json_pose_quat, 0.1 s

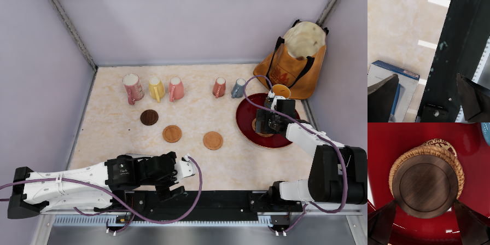R 314 -325 40, 58 -4 -81, -7 -100 0, 85. L 60 85 123, 16 -58 -80, -96 -27 -1, 86. Camera -107 17 855, 49 4 -87, 1 -100 -4
{"right": {"position": [0.314, -0.325, 0.040], "rotation": [0.009, 0.951, -0.035, 0.306], "gripper": 0.085}, "left": {"position": [0.060, 0.085, 0.123], "rotation": [0.189, 0.755, -0.575, 0.253], "gripper": 0.086}}

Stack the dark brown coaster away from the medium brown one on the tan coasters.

{"right": {"position": [0.318, -0.325, 0.047], "rotation": [0.012, 0.947, -0.035, 0.320], "gripper": 0.044}, "left": {"position": [0.059, 0.086, 0.122], "gripper": 0.087}}
